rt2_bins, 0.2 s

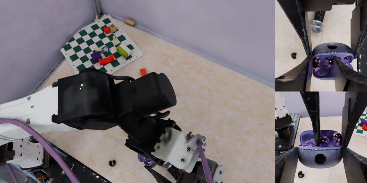R 191 -37 279, 4 99 14, 100 -4 -2, 65. L 207 -25 298, -6 -68 -73, -100 6 2, 29. Camera 142 -5 753, 35 19 -92, 49 -87 1

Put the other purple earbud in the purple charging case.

0 128 128 128 128 128 128 186 128 128 128 128 128 128 126
